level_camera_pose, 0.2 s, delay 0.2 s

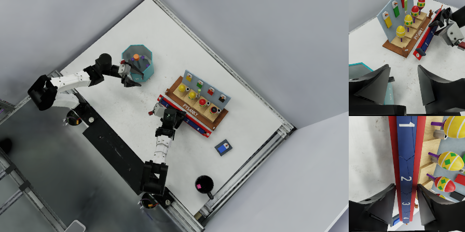R 35 1413 319, 22 76 62, 47 -64 61, 40. L -176 1302 487, 97 19 -16, -16 0 -99, 57. Camera 1487, 0 98 22, 100 0 0
R509853330522576562547436561040 L456826372597519484484500401057

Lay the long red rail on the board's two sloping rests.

R513851335526569567544430556000 L456826372597519484484500401058
